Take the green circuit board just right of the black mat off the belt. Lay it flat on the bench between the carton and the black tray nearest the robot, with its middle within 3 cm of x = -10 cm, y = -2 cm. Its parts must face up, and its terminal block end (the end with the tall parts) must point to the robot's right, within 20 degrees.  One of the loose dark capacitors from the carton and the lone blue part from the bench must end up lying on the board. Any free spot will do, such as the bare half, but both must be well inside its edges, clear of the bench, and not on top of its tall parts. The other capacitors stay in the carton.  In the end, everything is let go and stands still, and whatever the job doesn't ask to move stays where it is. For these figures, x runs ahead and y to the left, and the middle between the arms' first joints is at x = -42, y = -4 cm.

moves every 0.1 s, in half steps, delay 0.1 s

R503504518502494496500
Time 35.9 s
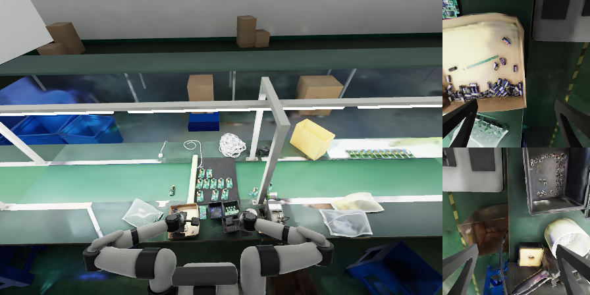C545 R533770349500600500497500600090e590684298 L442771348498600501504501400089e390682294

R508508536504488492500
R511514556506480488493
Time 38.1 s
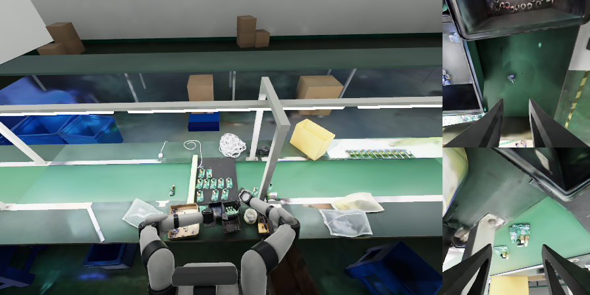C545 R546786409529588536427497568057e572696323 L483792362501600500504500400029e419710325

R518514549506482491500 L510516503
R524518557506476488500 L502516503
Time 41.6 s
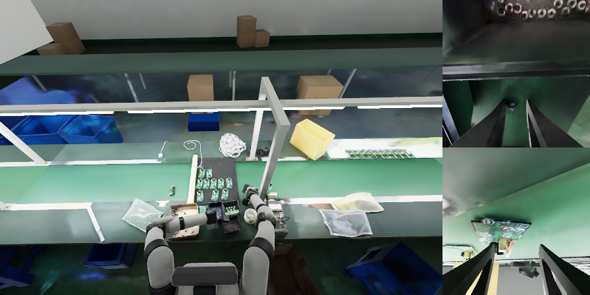C545 R558801431529579554412500547049e552711333 L485804363500600499514499401024e424717326

R494498502500500500489
R490498500500498500489
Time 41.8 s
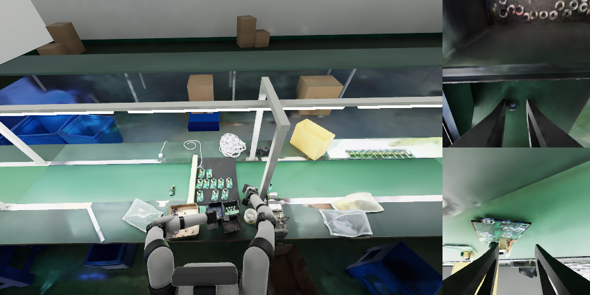C545 R558801431529579554412500547041e552711333 L485804363501600499514499401024e425716326

R484498502500494500489
R481498501502490499489
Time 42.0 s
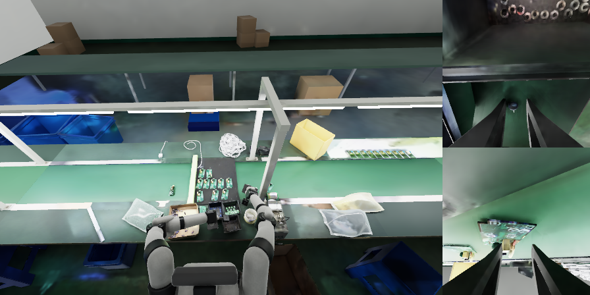C545 R558801431529579554412500547033e552711333 L485804363501600500514499401024e425716326

R478498501502488499489
R475496503500486500489
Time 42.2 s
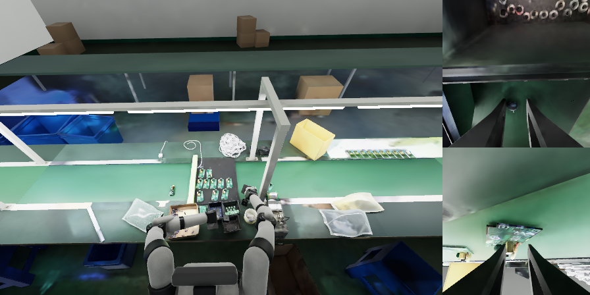C545 R555802431527579555410500544022e552711333 L485804363500600499514499401024e425716326

R483496504500486500493
R482496503500488500500
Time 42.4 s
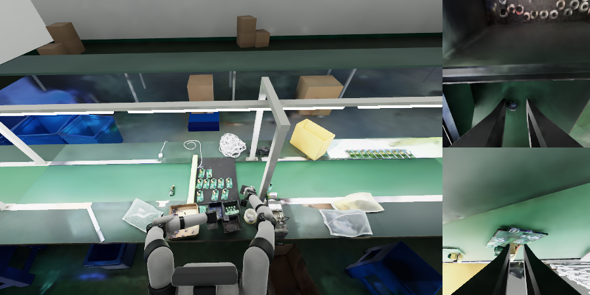C545 R553802431524579556408500539014e552711332 L485804363500600500514499401024e425716326

R490494503502494499540 Le503488505
R495492503502496499540 Le503488505
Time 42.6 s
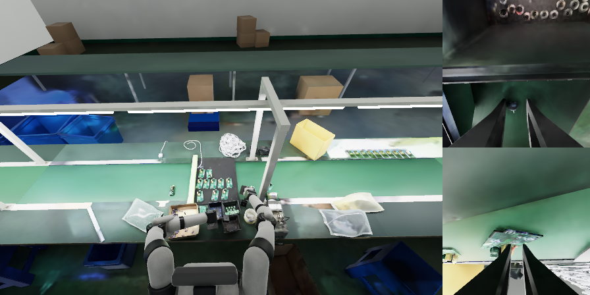C545 R552802431522579557407500536019e552711332 L485804363501600500514499401024e425716326

R500492500497498502540
R503492498492498503531
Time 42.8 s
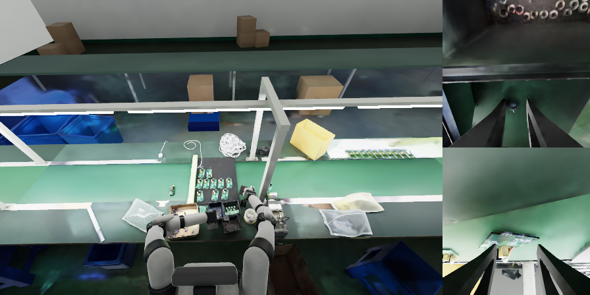C545 R550803430521580557406500535052e552711332 L485804363500600500514499401024e425715327

R502492496488500504519
R505492497488500504507
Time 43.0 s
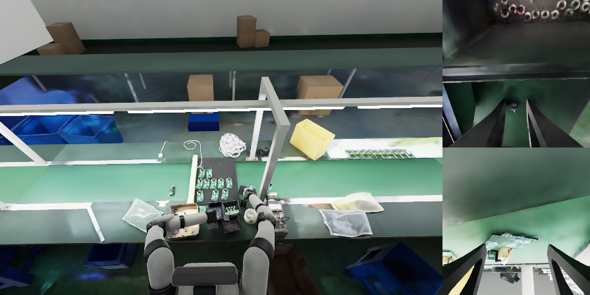C545 R550803430519581555406500534070e552711333 L485804363500600500514500401024e425715327

R498494497491498504500
R495494496491498504500
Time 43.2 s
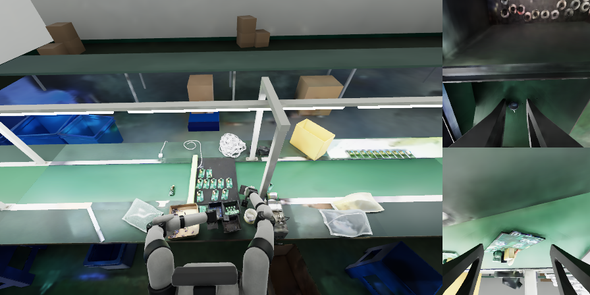C545 R552803429518585550406500535076e551710334 L485804363500600500514500401024e425715327

R500500497494500502500
R501502504
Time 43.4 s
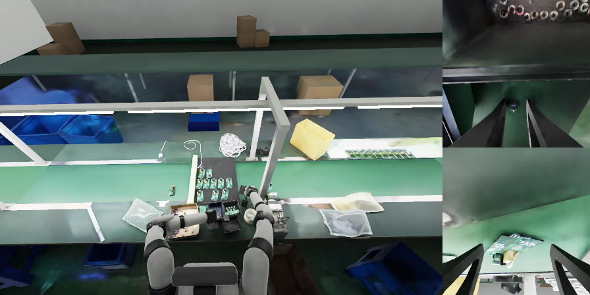C545 R551803428517586547406500534076e550709334 L485804363501600500514499401024e425715327

R496504505
R494508499 Le503488505
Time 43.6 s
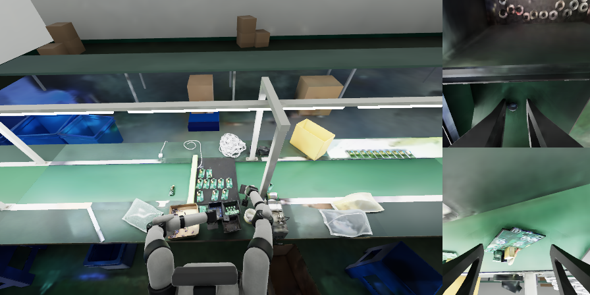C545 R552802429518586548406500534076e548709335 L485804363501600499514499401024e425715327

R497516495 Le505486507
R500510497
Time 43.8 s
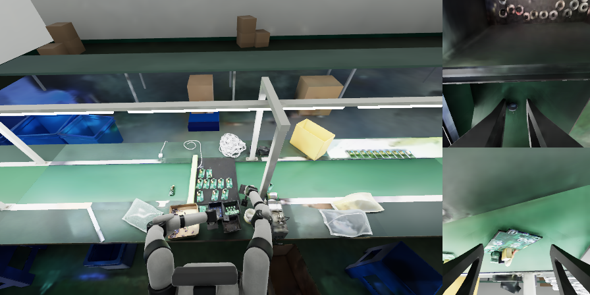C545 R551803429517586548406500534076e548710335 L485804363501600500514499401024e425714327

R499504498
hold
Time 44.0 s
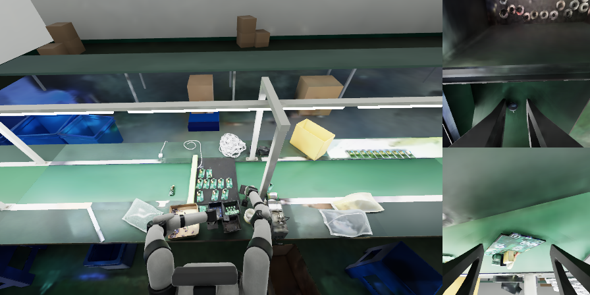C545 R552804429518586548406500534076e547710335 L485804363501600500514499401024e426713328

hold
hold
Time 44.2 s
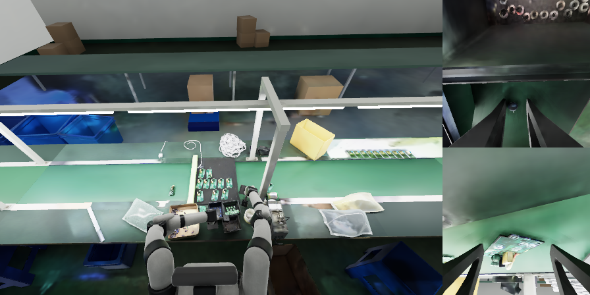C545 R552804429518586547406500534076e547710335 L485804363501600499514499401024e426713328

hold
hold
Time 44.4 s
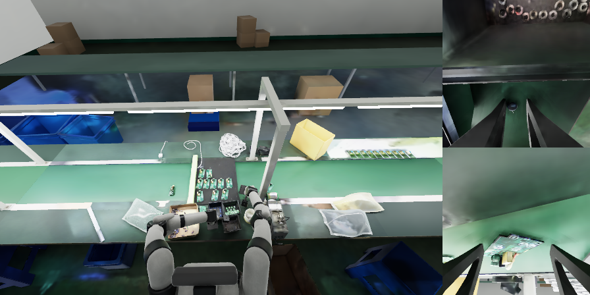C545 R552804429517586547406500534076e547710335 L485804363501600499514499401024e426713328

hold
R503502498500500500494
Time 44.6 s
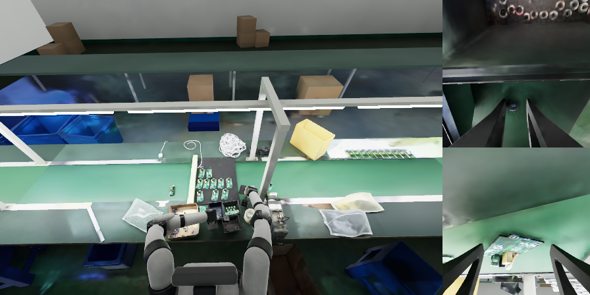C545 R552804429517586547406500534076e547710335 L485804363501600500514499401024e426713328

R508504497500502500494 L500502500
R510502493500504500489 L500502500500500500494
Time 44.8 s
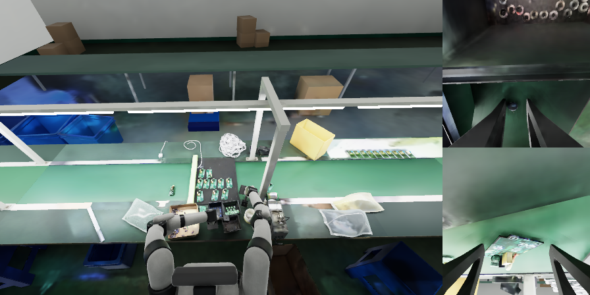C545 R551804429517586547406500534072e547710335 L485804363501600500514499401024e426713328

R510500490500508500490 L500502500500500500494
R514502485500510500489 L500502500501500502489
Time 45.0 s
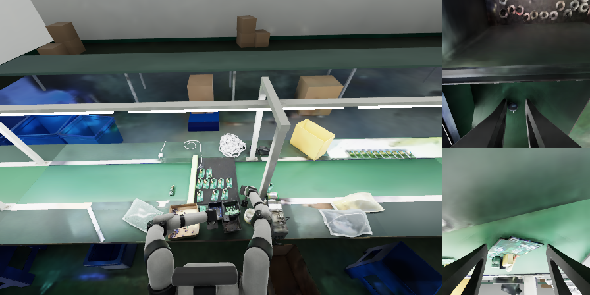C545 R552804428517587547406500535064e548710335 L485804363501600499514499401020e426713328

R511502485500512500495 L500502500501500502491
R514502482500514500495 L500500503502500499492
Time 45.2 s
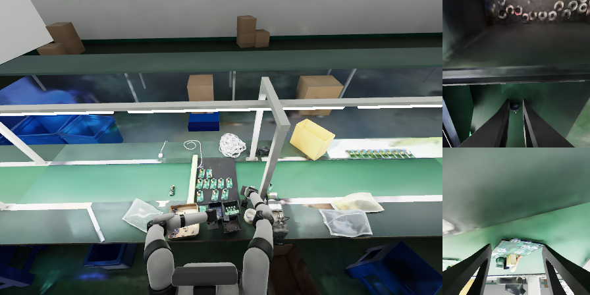C545 R552804427518587546408499538057e550709334 L485804363500600499514499401013e426713328

R516502481499514498500 L497500507503500500495
R517502483497512500495 L497500502501500502495
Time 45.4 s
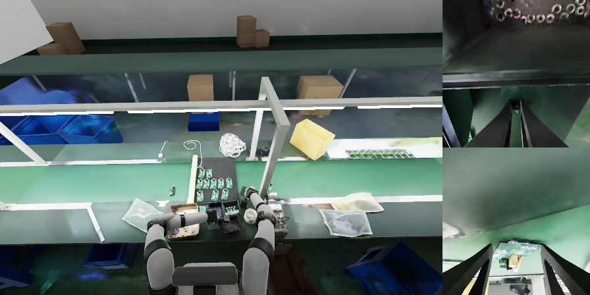C545 R552804425520587546409498542054e552709333 L486804363501600500513500401010e426713328

R518502484497508500500 L497500502500498500495
R515502494499506498500 L497500502500498500504
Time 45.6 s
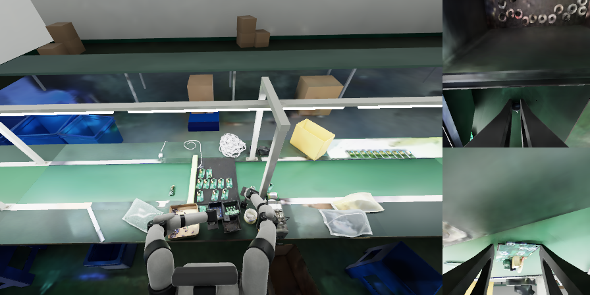C545 R553804424520587544411498545051e554708332 L486804363501600500513500401009e426713328

R514502502 Le502490503
R509502506 Le502490503
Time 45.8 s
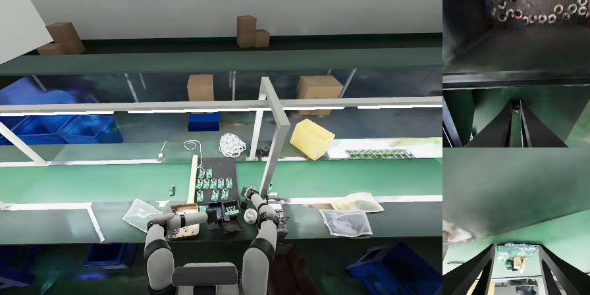C545 R554804424521587544411498546050e555708332 L486804363501600500514500401009e426713328

R509502509
R503502508500502500500
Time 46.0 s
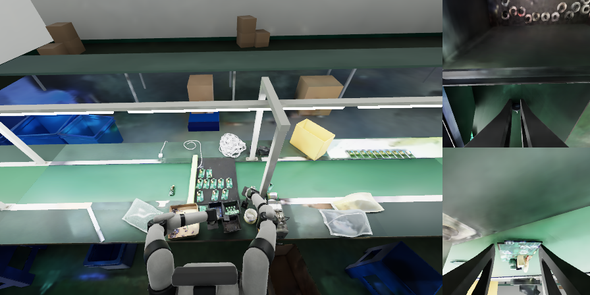C545 R556804424523587543412499547050e554708332 L485804363501600500514500401010e426712328

R499502506
R498502501
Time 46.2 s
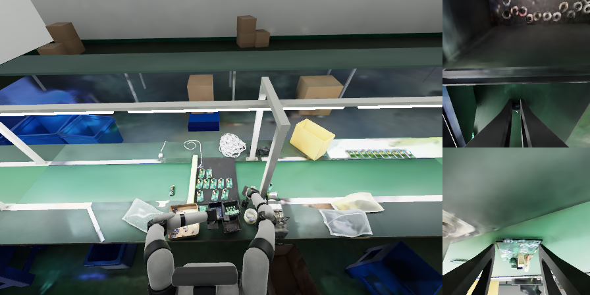C545 R556804425523587543412499548050e552709333 L485804364500600500514500401010e426712328

R500502500
hold
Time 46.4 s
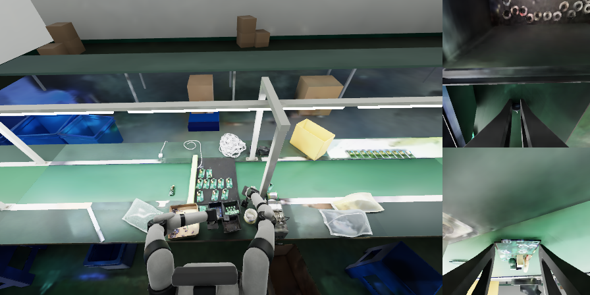C545 R556804425523587543412499548050e552709333 L485804364500600500514500401010e426712328

hold
L499502496
hold
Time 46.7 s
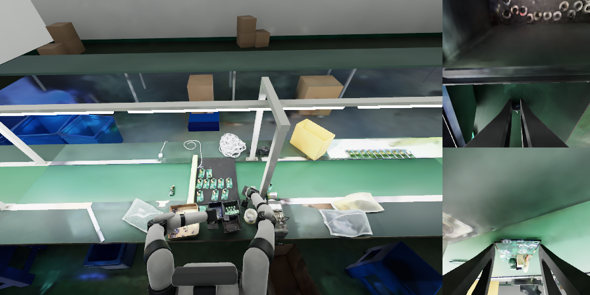C545 R556804425523587543412499548050e552709333 L485804364500600500514500401010e426712328

hold
R502502503
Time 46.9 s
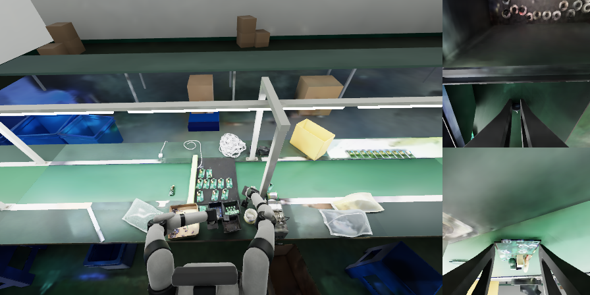C545 R556804425523587543412499548050e552709333 L485804363500600500514500401010e426712328

R503500508
R502500506
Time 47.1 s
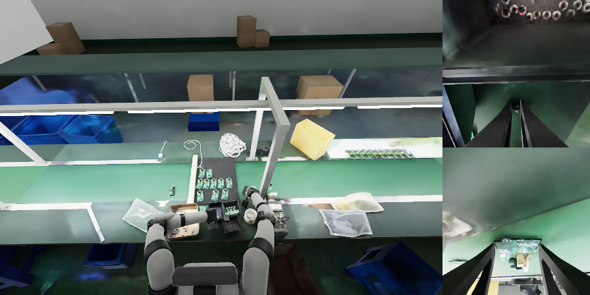C545 R556804426523587543412499548050e551709334 L485804363500600500514500401010e426712328

R497502502499500498494
R496500501500500500494
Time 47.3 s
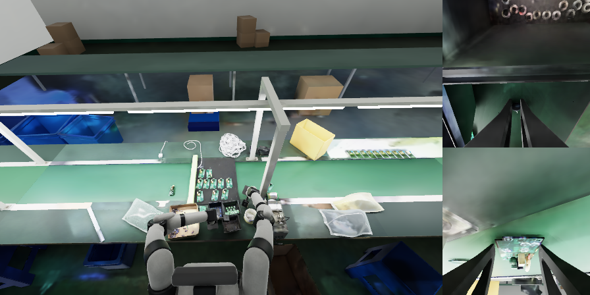C545 R557804426523587543412499548050e550709334 L485804363500600500514500401010e426712328

R497500500500500500489
R502500499500500500489
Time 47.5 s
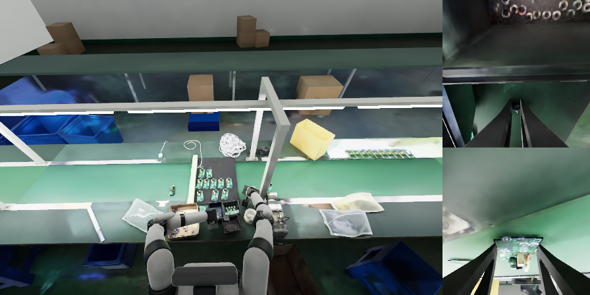C545 R557804426524587543412500548045e549709334 L485804363500600500514500401010e426712328

R502500499500500500489
R500500500500500500494
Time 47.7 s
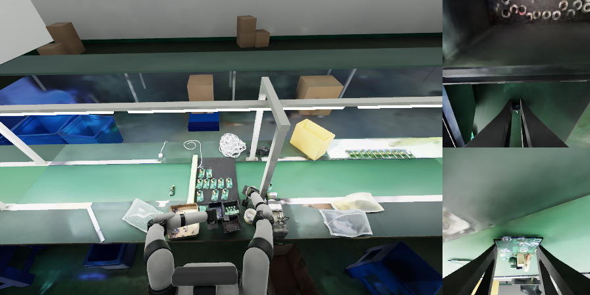C545 R557804426524587543412500548045e549709334 L485804363500600500514500401010e426712328

R499500498500500500494
R500500500500500500494
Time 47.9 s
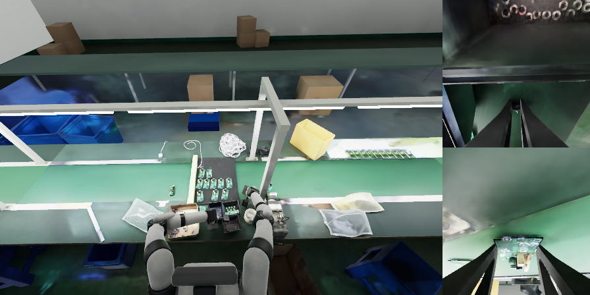C545 R557804426524587543412500548045e549709334 L485804363500600500514500401010e426712328

R500500500500500500505
hold
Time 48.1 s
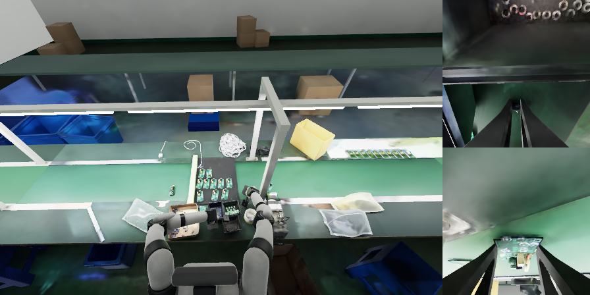C545 R556804426523587543412500548045e550709334 L485804363500600500514500401010e426712328

hold
R498478497 L497478502
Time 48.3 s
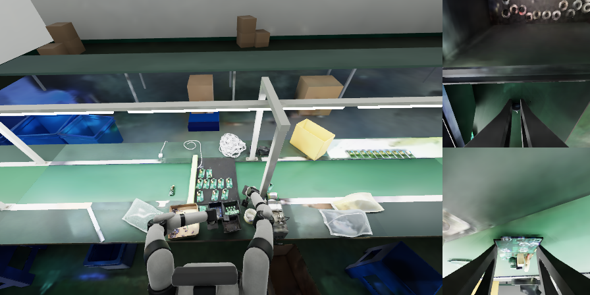C545 R556804426523587543412500548045e550709334 L485804363500600500514500401010e426712328

R493458493 L492458506
R491422494 L485428513
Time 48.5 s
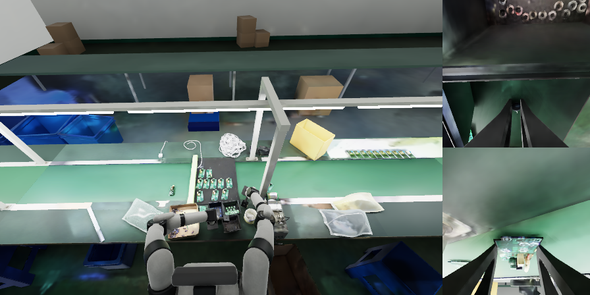C545 R554804424522588542412500547045e552708333 L485802363500600500514500401010e426711328

R498390501505504497500 L477410519
R494392495506508498500 L468418530
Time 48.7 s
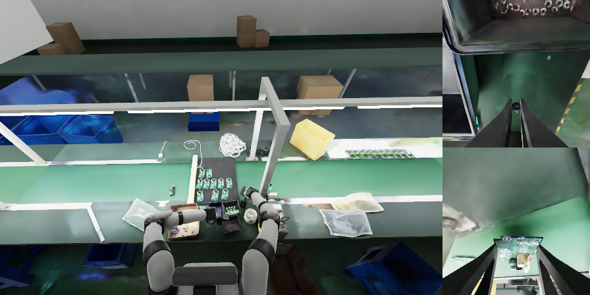C545 R552798422522589541412500547045e557703331 L484796363500600499513499401010e424706328

R483416483504510499500 L461436538
R466454466500514500500 L449466539
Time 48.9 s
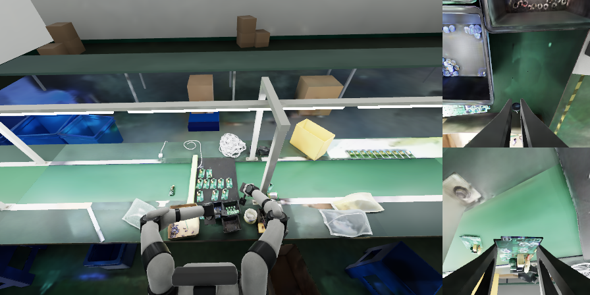C545 R550787421523588542413499549045e562696329 L481788366500600500513500401010e421700328

R459480456498518501500 L443486541
R460488462500516503500 L446494538
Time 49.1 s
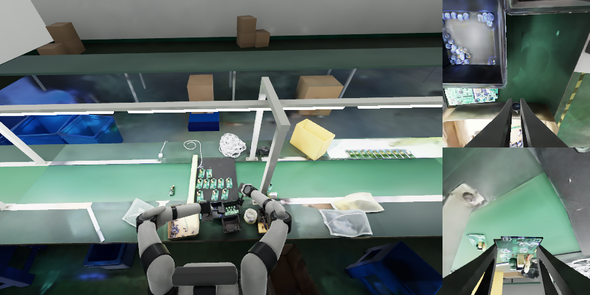C545 R546785417525588540416499554045e565693327 L477785369501600499514499401010e419696327

R459488463500516503500 L442498539
R459482463500518503500 L444498542
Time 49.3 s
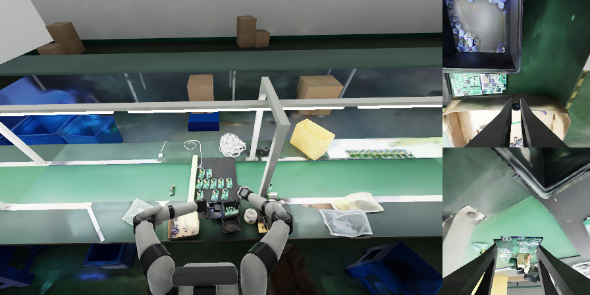C545 R541785412525589538419498558045e566693326 L471786372501600499514499401010e417693326

R449484456498518504500 L435500547
R470490475500512503500 L456498531
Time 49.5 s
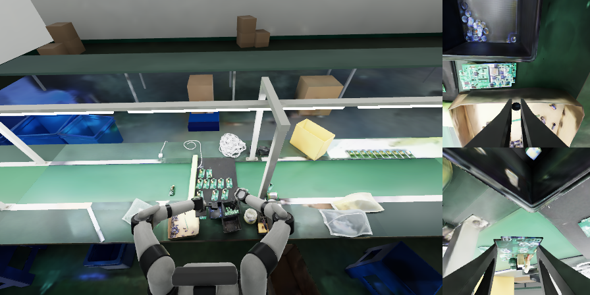C545 R536784408526590535423498563045e567692326 L466786376501600499514499401010e416692325

R473490475500512500500 L459498529
R466490466500518500500 L456500534
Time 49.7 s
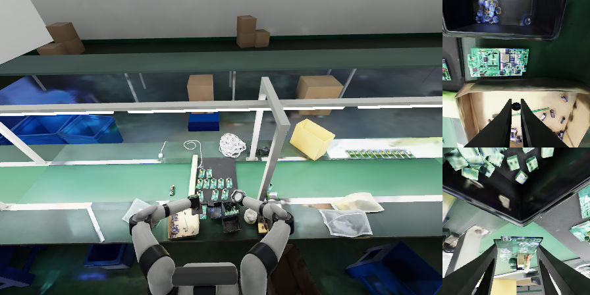C545 R532784405527590534425497566045e567692326 L461786379500600500515499401010e415691325

R442490450498516504500 L438500544
R456492473498508504500 L453496531
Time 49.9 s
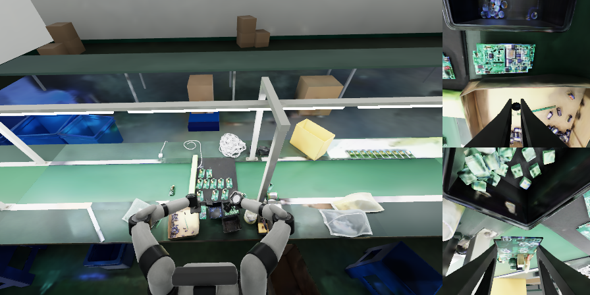C545 R529784400529590531430498572045e566692326 L457787382501600499514499401010e414690324

R464492474500510503500 L472496523
R460490465500518503500 L477494523
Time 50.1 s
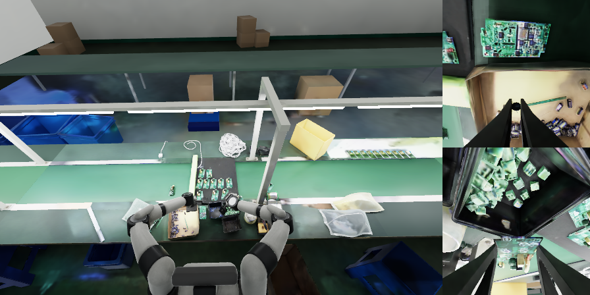C545 R524783397528591530432497573045e566693326 L452788384500600499515499401010e414690324

R445492451498518504500 L468494530
R455492471498508504500 L481496521
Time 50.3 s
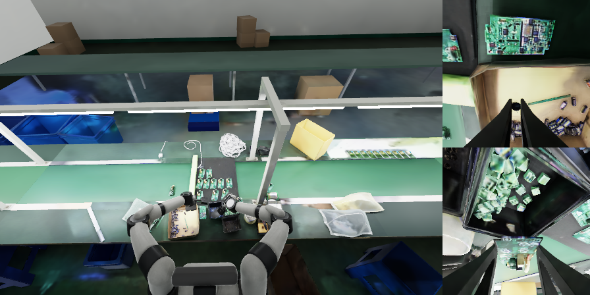C545 R521783393530592527438497578045e565693327 L450788386500600499514499401010e414690324

R459494470497510502500 L491494511
R458494461498516501500 L499494506
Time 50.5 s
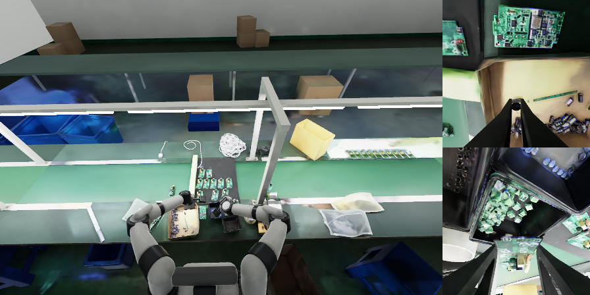C545 R516782390529592526440496580045e563694328 L448787388500600500514500401010e413690323

R447494450498518504500 L501494504
R454494467498508504500 L501496504
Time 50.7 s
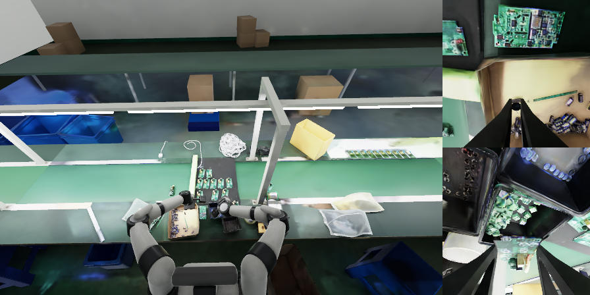C545 R513782386530592523446496584045e561694329 L448787388500600500514500401010e413690323

R459496470498510504500 L499494506
R458498459497516502500 L501496504
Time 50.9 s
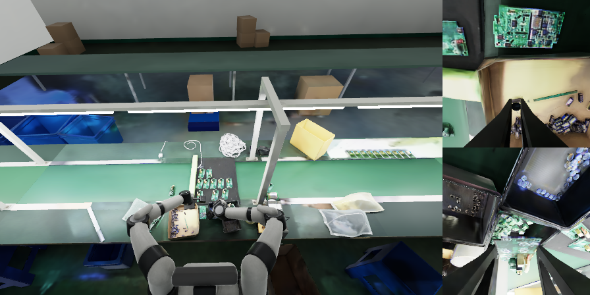C545 R507781383529593522448496585045e559695330 L448787388500600500514500401010e413690323

R446498448495518503500
R452496463498508504500
